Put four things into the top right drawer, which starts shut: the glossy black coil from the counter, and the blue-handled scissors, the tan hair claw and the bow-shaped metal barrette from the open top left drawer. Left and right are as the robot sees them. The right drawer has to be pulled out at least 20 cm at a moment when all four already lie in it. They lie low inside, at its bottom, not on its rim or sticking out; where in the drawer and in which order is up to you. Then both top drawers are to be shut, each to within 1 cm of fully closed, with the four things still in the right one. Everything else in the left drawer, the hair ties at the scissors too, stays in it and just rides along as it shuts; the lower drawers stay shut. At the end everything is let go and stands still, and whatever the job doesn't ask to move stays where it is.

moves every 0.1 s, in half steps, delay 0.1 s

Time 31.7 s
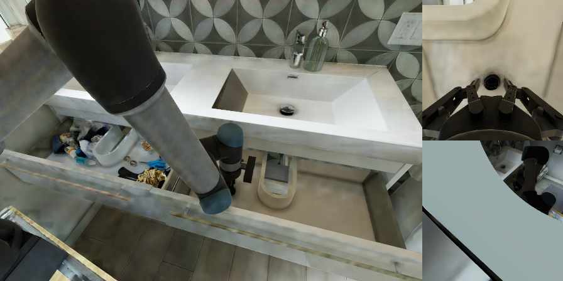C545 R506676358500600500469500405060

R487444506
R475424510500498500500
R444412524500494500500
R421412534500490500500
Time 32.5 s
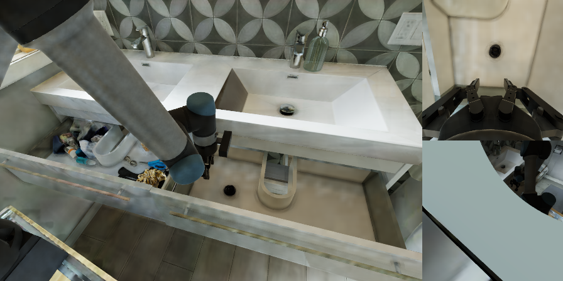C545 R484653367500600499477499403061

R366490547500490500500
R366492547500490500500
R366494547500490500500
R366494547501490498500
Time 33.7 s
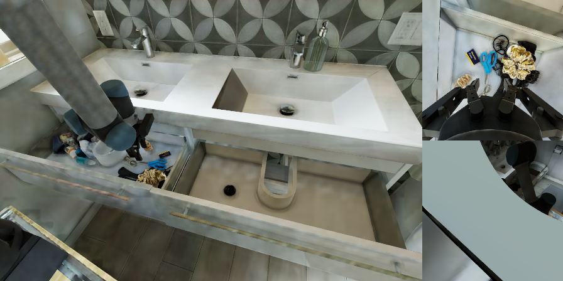C545 R418655391501600499494499400061

R502574516
R503550510500496500500
R500520504
R502508501
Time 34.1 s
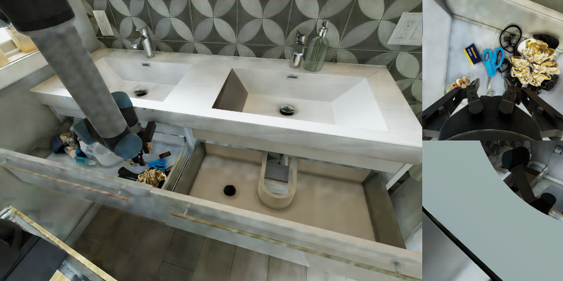C545 R418667394502600499497499400061

hold
hold
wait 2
R498510499499504502475
R497522501501506503475
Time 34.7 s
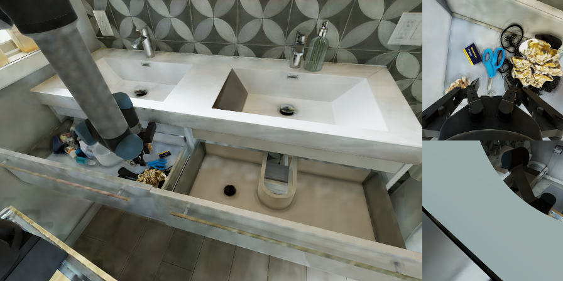C545 R418667394501600499497499400060

R497530501501506503478
R499532502502502501493
R502524501
R502520501
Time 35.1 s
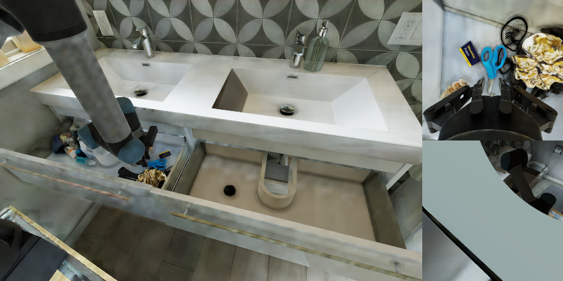C545 R417672395500600500495500400036

R506508500
R511504500
R515500499
R515500501
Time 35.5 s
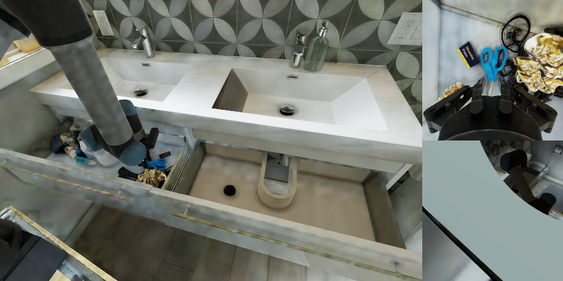C545 R418674395500600500495500400036

R510500502
R504500501
hold
hold
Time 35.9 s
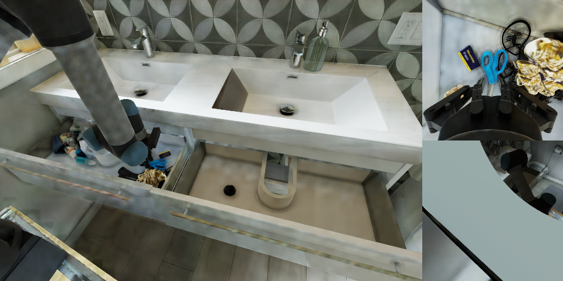C545 R420674395500600500495500400036

R500500500500500500464
R500500500500500500464
R500500500500500500466
R501496498500500500478
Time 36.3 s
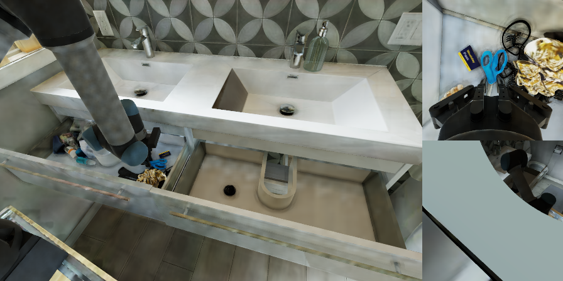C545 R420674395500600500495500400023

R500498500500500500477
R500496500500500500477
hold
hold
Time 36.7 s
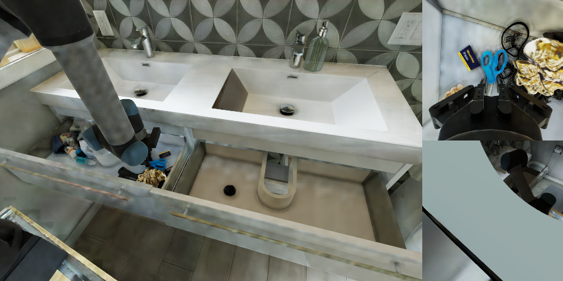C545 R420674395500600500495500400023

hold
hold
R500488500
R500476500
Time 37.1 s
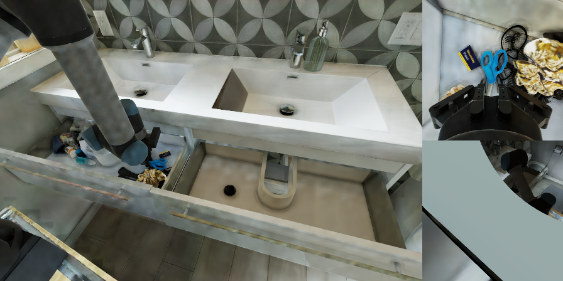C545 R420673395500600500495500400023

R503452499
R505436498
R507440498
R507456498
